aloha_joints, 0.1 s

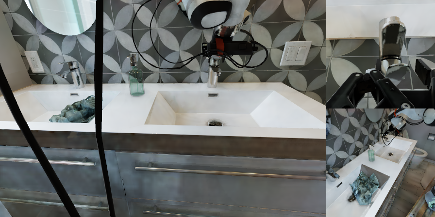R joints -12 27 -6 -95 55 150 -72, 776 -203 149, 66 17 -73, -25 97 1, 56. Camera 14 -273 272, 82 37 -44, 39 -92 -4
[-0.214, 0.466, -0.109, -1.661, 0.954, 2.620, -1.260, 0.64]

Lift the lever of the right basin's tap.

[-0.217, 0.469, -0.105, -1.658, 0.957, 2.626, -1.265, 0.64]
